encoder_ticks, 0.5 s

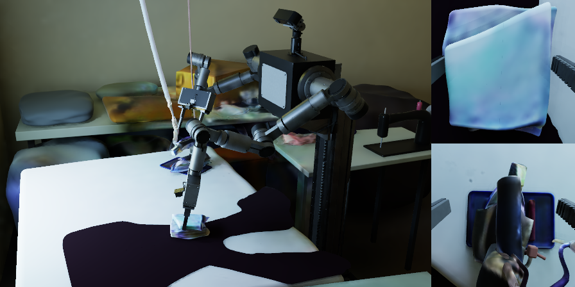R joints 153 -61 -113 -116 67 122 23, 372 -246 190, 39 26 -88, 56 -83 1, 92. L joints -133 -117 76 -73 25 102 23, 548 283 52, 17 -11 -98, -35 -93 4, 91. Camera 949 1673 850, -32 -88 -34, -94 34 0
3785,1349,762,724,2808,3437,2306,92,532,715,2913,1214,2330,3213,2307,91

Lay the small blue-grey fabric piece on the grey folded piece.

3781,1350,761,720,2807,3436,2307,92,499,711,2917,1196,2335,3262,2308,92
